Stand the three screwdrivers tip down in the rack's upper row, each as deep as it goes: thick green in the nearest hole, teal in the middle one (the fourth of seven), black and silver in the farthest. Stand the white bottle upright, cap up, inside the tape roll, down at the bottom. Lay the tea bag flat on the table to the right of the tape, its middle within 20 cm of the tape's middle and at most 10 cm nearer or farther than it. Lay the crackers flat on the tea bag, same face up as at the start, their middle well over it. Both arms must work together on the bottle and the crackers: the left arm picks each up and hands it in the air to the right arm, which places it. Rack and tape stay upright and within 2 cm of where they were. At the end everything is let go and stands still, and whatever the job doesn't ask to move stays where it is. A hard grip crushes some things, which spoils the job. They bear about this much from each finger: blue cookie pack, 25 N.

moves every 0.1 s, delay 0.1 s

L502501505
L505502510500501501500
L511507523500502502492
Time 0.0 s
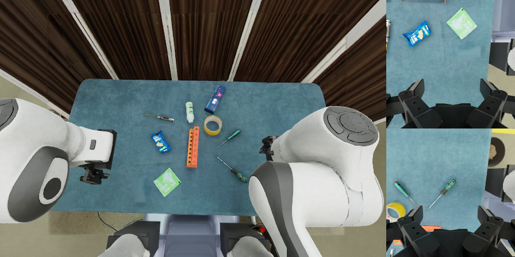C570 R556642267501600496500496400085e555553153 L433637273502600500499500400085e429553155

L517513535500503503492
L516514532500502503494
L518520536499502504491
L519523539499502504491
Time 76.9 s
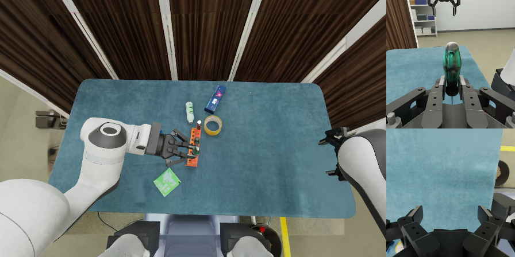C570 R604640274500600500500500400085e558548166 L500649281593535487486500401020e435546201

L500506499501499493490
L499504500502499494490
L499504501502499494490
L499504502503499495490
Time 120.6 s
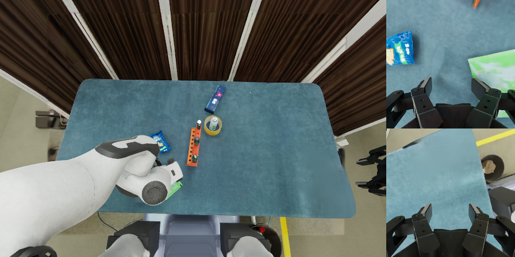C570 R627638261500600500465500406058e560549164 L462709273488594531541533415062e437552222

L509500472504500504500
L508498476505500504500
L503497486505500504500
L499496494505499504500
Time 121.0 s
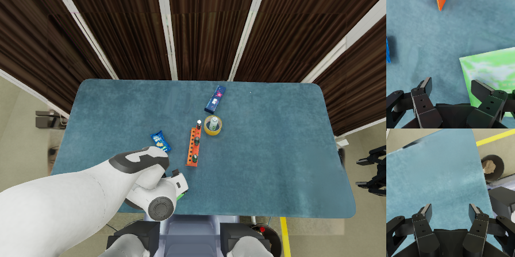C570 R627638261500600500465500406058e560549164 L466710263488595530540533414062e439551219

L497496501504499504500
L496496504504498504500
L495492506504499504500
L495489507504500504500
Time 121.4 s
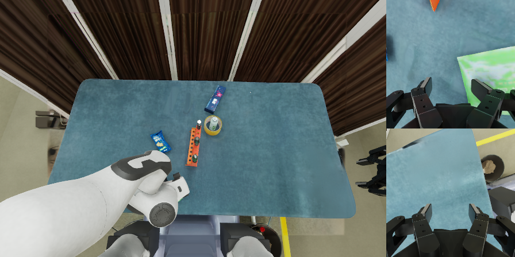C570 R627638261500600500465500406058e560549164 L467709261487594531541533415062e440550216

L493478510503501504500
L492467513503501504500
L492464514503501503500
L492464513504502502500
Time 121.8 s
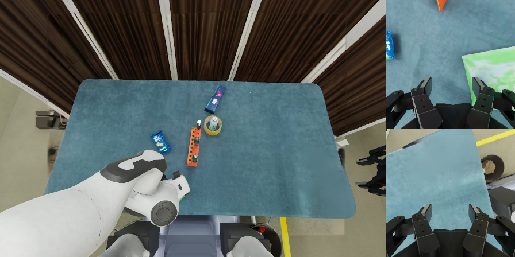C570 R627638261500600500465500406058e560549164 L467705262485594530541534415062e439549211

L492473509504502501500
L493483505503502501500
L494491503
L495495502
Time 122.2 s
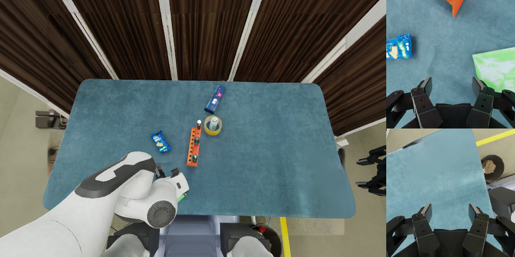C570 R627638261500600500465500406058e560549164 L466698264485593534540537416062e438546200

L496497503
L497497504
L498498504
L500498503
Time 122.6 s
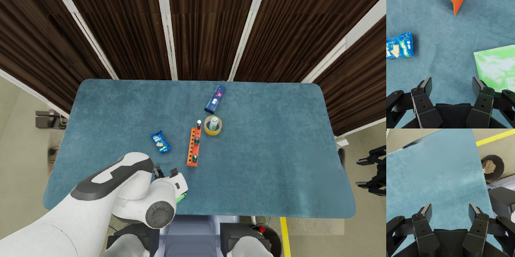C570 R627638261500600500465500406058e560549164 L465698264484593533539537416062e437546199

L501499501
L502499500
hold
hold
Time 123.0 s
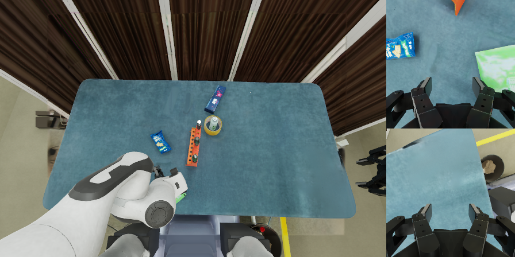C570 R627638261500600500465500406058e560549164 L465697265485593534539537416062e437546199

hold
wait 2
L499499500499501501500
L499497500498503502500
L498493499496507505500
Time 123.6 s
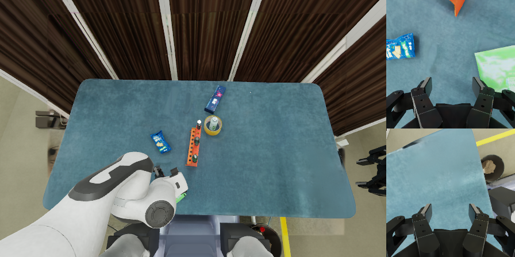C570 R627638261500600500465500406058e560549164 L465697265485593533539537415062e437546198

L497489497494511507500
L495485495492516510500
L492482494491520511500
L490481491490522512495
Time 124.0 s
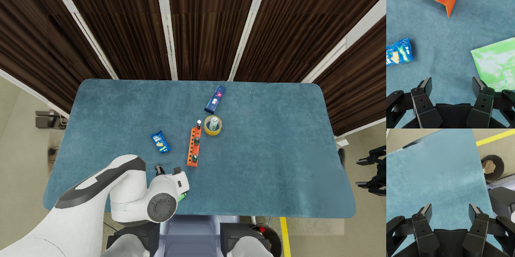C570 R627638261500600500465500406058e560549164 L466695264483595528527532409062e436546194

L489481488490522512495
L488485485489522512495
L488488483488523511500
L487494482487523510500
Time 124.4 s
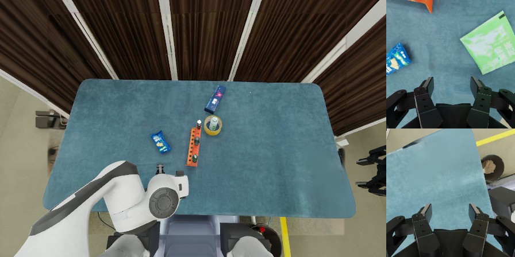C570 R627638261500600500465500406058e560549164 L463690262478595522503523403056e431545186

L487498482487523510500
L486502482486522510500
L487505482486522510500
L488507483486522509495
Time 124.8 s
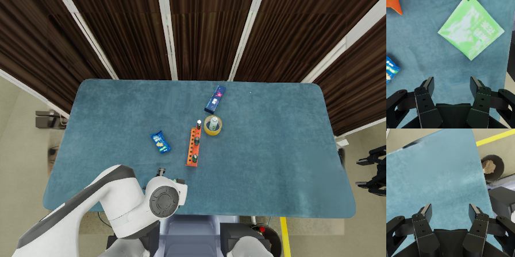C570 R627638261500600500465500406058e560549164 L460690256474596514478509403056e428546184

L488509483485522508495
L488510484484522508500
L488512485484522508500
L489513485484522508500
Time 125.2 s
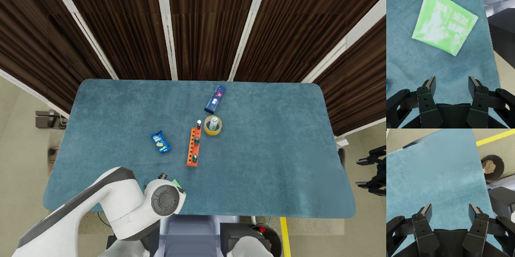C570 R627638261500600500465500406058e560549164 L457691251470595508456493410051e427546185

L490515485483521508500
L490515485482521507500
L490515486482521507500e512500529
L490514488482521506500
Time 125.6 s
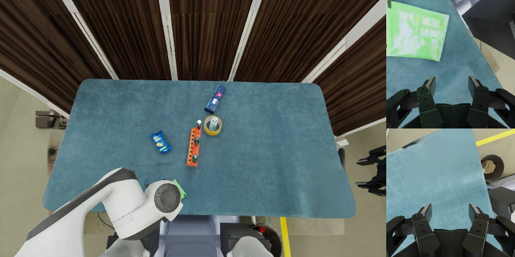C570 R627638261500600500465500406058e560549164 L454695246466594500438478425051e428545188

L490514489482521506500
L492510495487515506500
L493508496488514505500
L493507497489513505500
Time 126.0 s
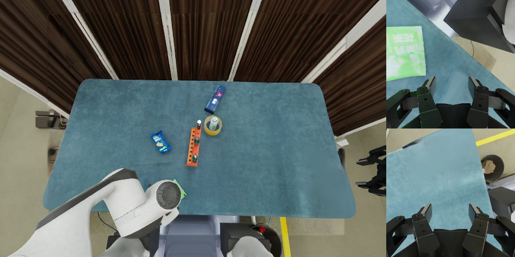C570 R627638261500600500465500406058e560549164 L452698241463593493425466443051e429545193

L493506497489513505500
L495504500492509505500
L495504500492508504500
L495504500492509504500
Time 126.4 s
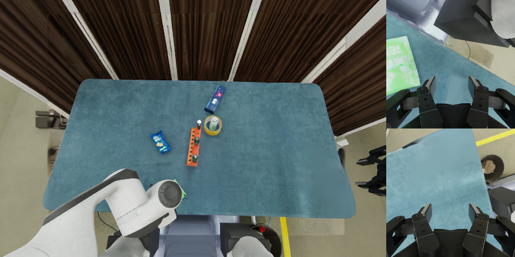C570 R627638261500600500465500406058e560549164 L450700239461591489420460455051e430545195

L494504498491509504500
L494503499491508504500
L495503499492507504500
L497502502495505504500
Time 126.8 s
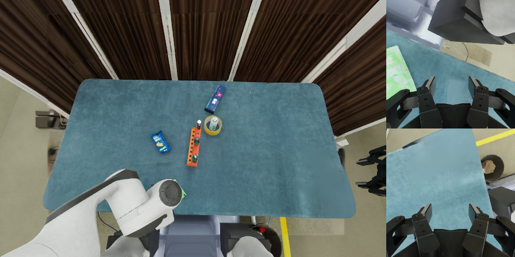C570 R627638261500600500465500406058e560549164 L449700237459590486417457466051e431546196

L498501504497503504500
L498501505498502504500
L498501506498501504500
L498501506499500504500
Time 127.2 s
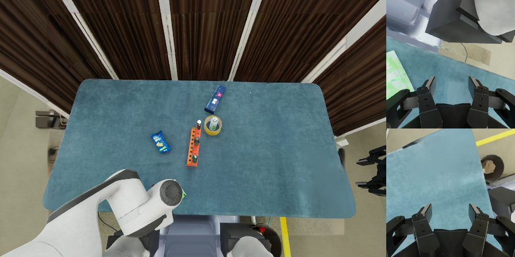C570 R627638261500600500465500406058e560549164 L449701236459590485416456469051e432546197

L498501506499500504500
L499501505499500503500
L499501504
L500501502
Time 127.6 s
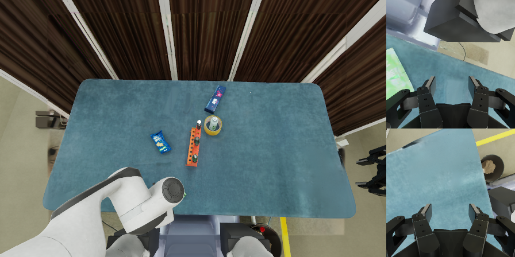C570 R627638261500600500465500406058e560549164 L449701237457589484417454470051e433546198

hold
hold
hold
hold
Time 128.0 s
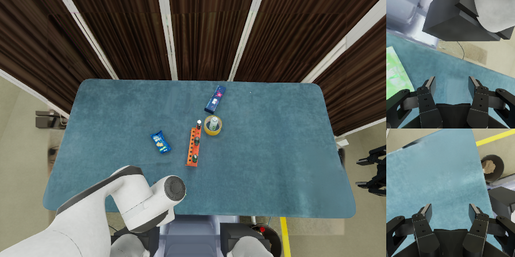C570 R627638261500600500465500406058e560549164 L449701238456588484417453470051e435546200

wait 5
L500502499
L500506498
L502513497
L503520496
L508523499
L513524501
L517522505
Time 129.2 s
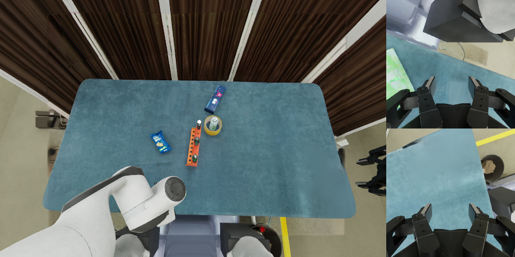C570 R627638261500600500465500406058e560549164 L449704237456588483417453470051e437547202

L521521508
L525519510
L528518510
L533516512
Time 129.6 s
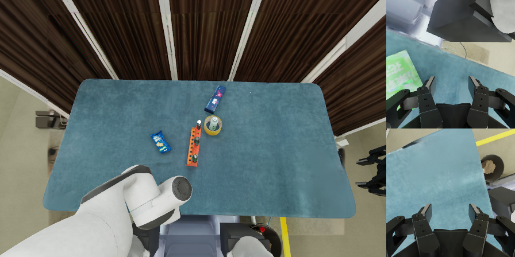C570 R627638261500600500465500406058e560549164 L454707238455588484417452471051e443548207

L537515514
L541513516
L542512516
L542511516
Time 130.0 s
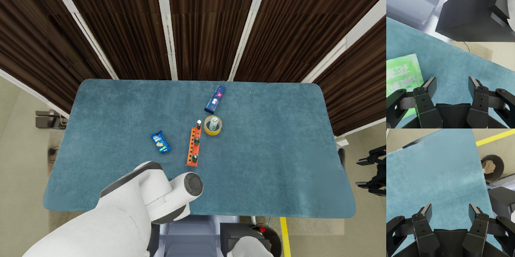C570 R627638261500600500465500406058e560549164 L463708242456589485417454470051e449550210

L541511516
L541511516
L542511517
L539510516
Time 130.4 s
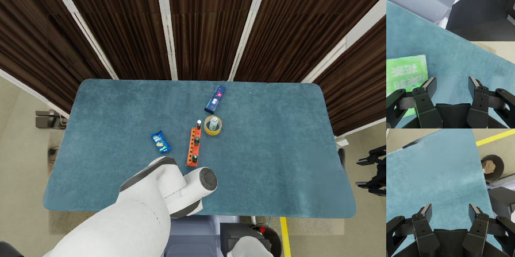C570 R627638261500600500465500406058e560549164 L475708246457589485416454470051e455552213

L536510514
L526507511
L517505507
L510503505
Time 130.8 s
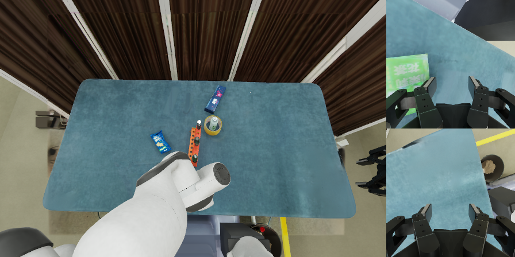C570 R627638261500600500465500406058e560549164 L484708249456589485416454471051e459555215

L507501503
L505498502
L503494501
L498483499
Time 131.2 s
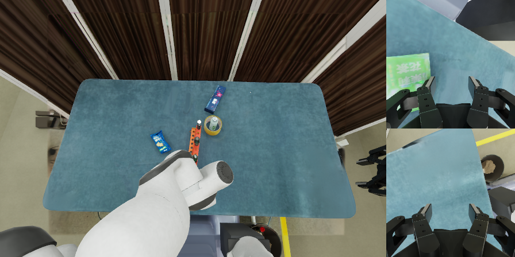C570 R627638261500600500465500406058e560549164 L485707250456588485417453471051e459555215

L494471498
L493467498
L492467497
L493477496
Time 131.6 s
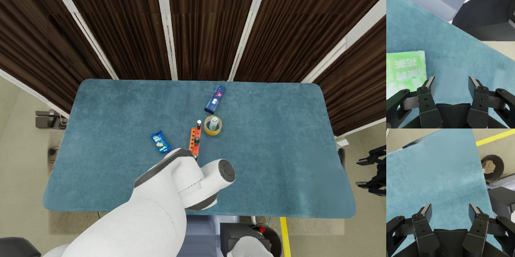C570 R627638261500600500465500406058e560549164 L484701250455588484418452469051e456553212

L493488495
L494496495
L494500495
L495501496
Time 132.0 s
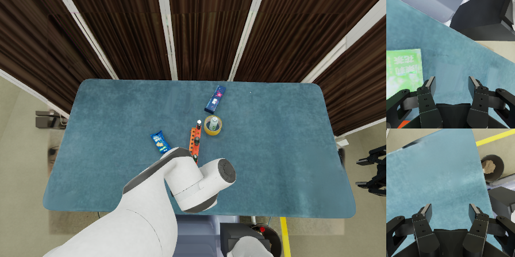C570 R627638261500600500465500406058e560549164 L484696250455588485418453469051e452550209

L496501497
L497500498
L498499500
hold
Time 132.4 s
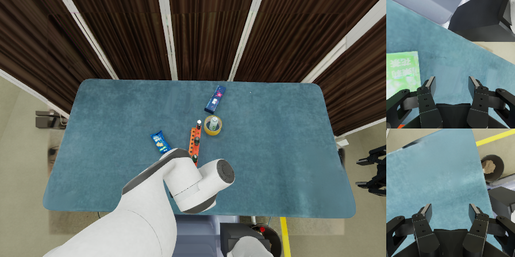C570 R627638261500600500465500406058e560549164 L483697249455588484417452470051e452550209

hold
hold
hold
L501502500
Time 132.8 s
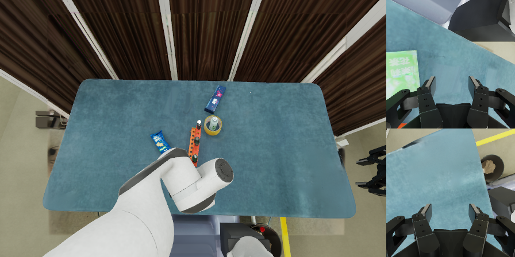C570 R627638261500600500465500406058e560549164 L482696249456588484417453470051e451550208

L501502500
L501502500
L501502501
L501502501
L500505499500499500500
L499508497
L496514493
L495520490
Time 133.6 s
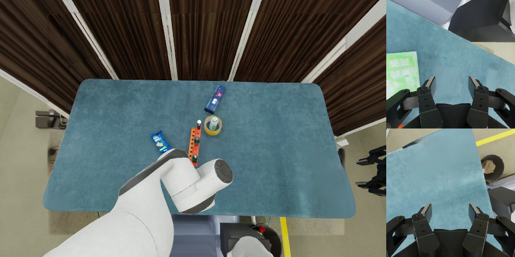C570 R627638261500600500465500406058e560549164 L482697248456588484417453470051e451550208

L493524488
L493526488501498501500
L496526490501498501500
L498525492501498502500
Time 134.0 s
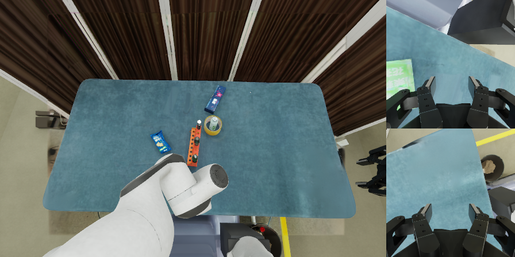C570 R627638261500600500465500406058e560549164 L480702245457589483416454470051e453551210

L506521498
L512519502
L518517507
L523516510
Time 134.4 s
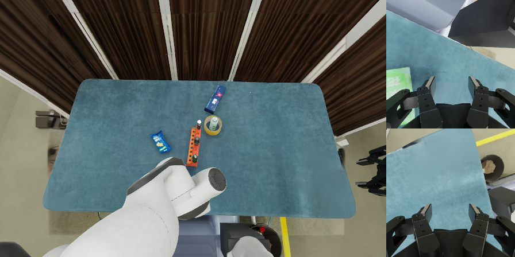C570 R627638261500600500465500406058e560549164 L480707243457589483417454470051e456552212

L528514513501497502500
L532514514501496502500
L537513516501494502500
L541512517501492503500
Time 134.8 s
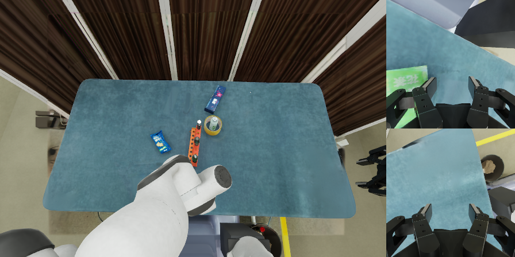C570 R627638261500600500465500406058e560549164 L486708246458589483417455468051e459555215

L543511518500490503500
L544509518500490504500
L543509519499490504500
L542509519499490505500
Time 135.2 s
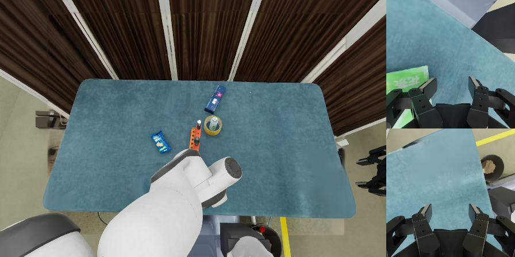C570 R627638261500600500465500406058e560549164 L497709250461590480419456461051e464558218

L542509520499489505500
L541509521499489505500
L541510522499489505500
L539510523499490505500
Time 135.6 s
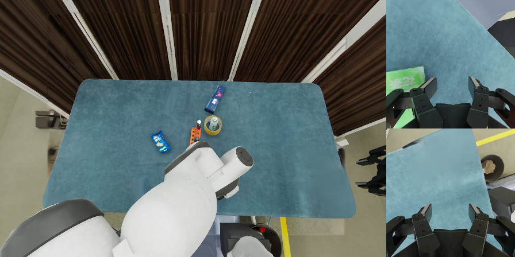C570 R627638261500600500465500406058e560549164 L508709255463590476423456454051e469562222

L530510518499492504500
L527510516499493504500
L523510515499494504500
L521509514499494504500
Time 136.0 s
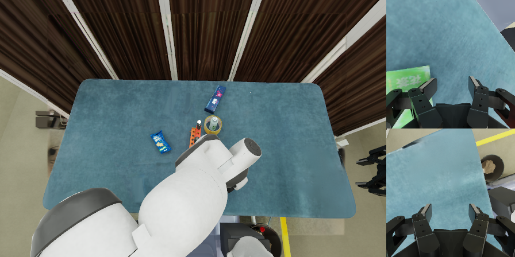C570 R627638261500600500465500406058e560549164 L517709260465590473426456449051e473567225

L519509513499494504500
L514509510499495505500
L511508509499496505500
L510506508499496504500
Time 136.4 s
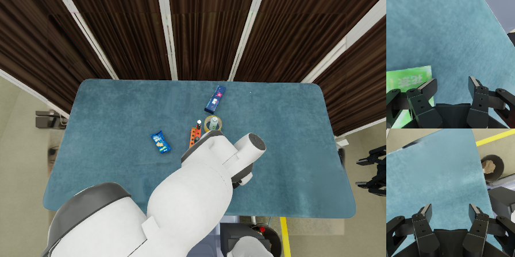C570 R627638261500600500465500406058e560549164 L521709263466590472428455446051e475569227

L510505508500496504500
L510504508500496504500
L508504507499497504500
L506503505499497504500
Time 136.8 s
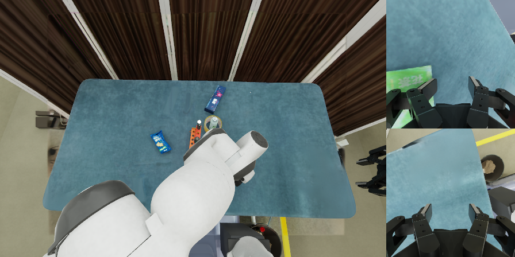C570 R627638261500600500465500406058e560549164 L523709264466590471430456445051e476571228

L504501504499497504500
L503503503499498504500
L502504503499498504500
L502504503500498504500
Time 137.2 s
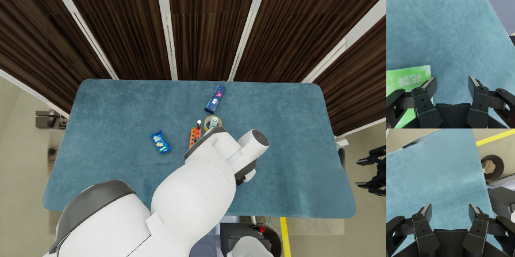C570 R627638261500600500465500406058e560549164 L524708265466589470430455444051e476571228

L502505503500498504500
L502505503500498504500
L502505503500498504500
L502505503500499503500
L502505503
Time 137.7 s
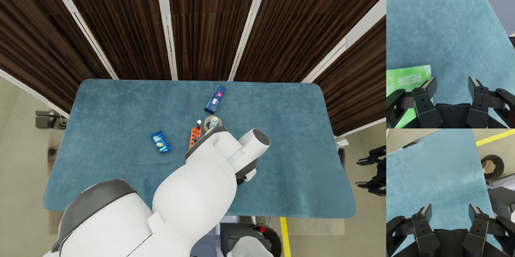C570 R627638261500600500465500406058e560549164 L524708265465589470432454443051e476572229

L501504503
L500502502
hold
hold
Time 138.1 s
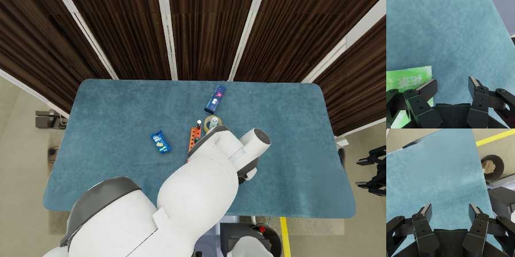C570 R627638261500600500465500406058e560549164 L525710265464588469433453443051e478573230

L498498501
L498497501
L498497501
L498497500
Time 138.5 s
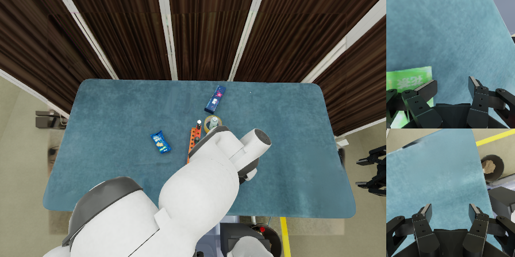C570 R627638261500600500465500406058e560549164 L525710265464588470433453443051e478574230

L498497500
L498497500
L498498500
L501499502
L503500503500498500500
L508502507
L513504510499496500500
L519507513499495500500
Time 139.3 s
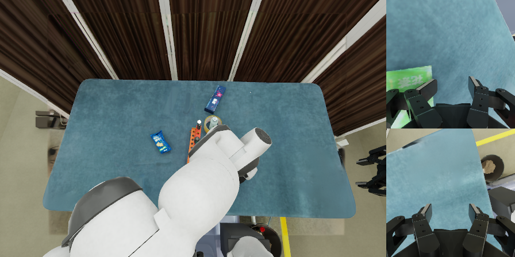C570 R627638261500600500465500406058e560549164 L526709267464588470433453442051e478574230

L523510516499494500500
L528511520498492500500
L533512523498491499500
L536513527498490499500
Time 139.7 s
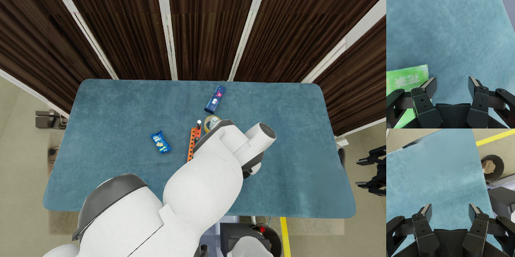C570 R627638261500600500465500406058e560549164 L530708271464588470436453439051e480577231

L537512528497489498500
L537512530497489498500
L537512530497488498500
L536511531497488498500
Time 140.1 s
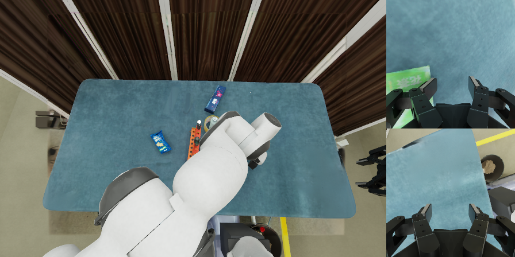C570 R627638261500600500465500406058e560549164 L538709279467588467442453433051e483585236

L536512531497489498500
L535512532497489498500
L535513533497489497500
L533512531497490497500
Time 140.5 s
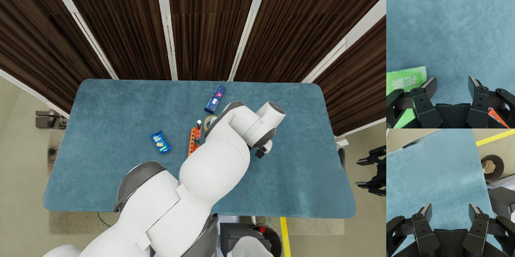C570 R627638261500600500465500406058e560549164 L545708288469588464449453428051e486595240

L530511529497491497500
L523508521498493497500
L519505514498495496500
L514502508498496496500
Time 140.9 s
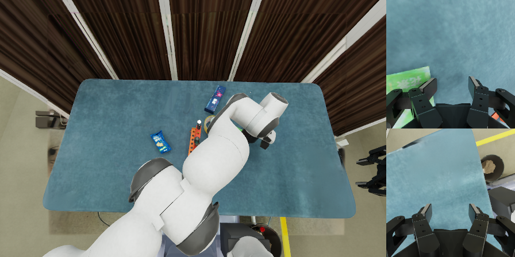C570 R627638261500600500465500406058e560549164 L551709295472588462454453425051e488605244

L511499504497497497500
L508495501497497497500
L507492500497498497500
L505483497497499496500
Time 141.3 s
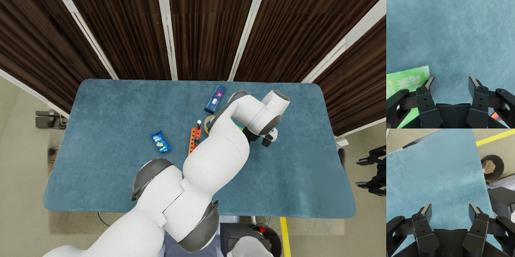C570 R627638261500600500465500406058e560549164 L552707296472588462454453424051e488607244

L502473493497500497500
L500468490497500497500
L498466488497500497500
L497474488497500497500
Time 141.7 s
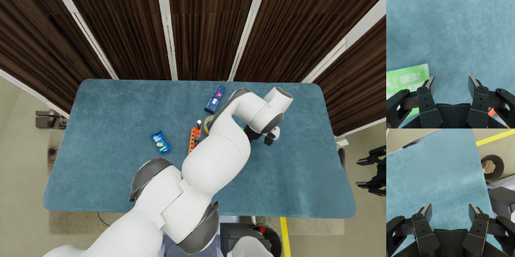C570 R627638261500600500465500406058e560549164 L553702297473589463454454424051e488605244

L497484488496500498500
L497492489496500498500
L498497490496500498500
L498498491496500498500
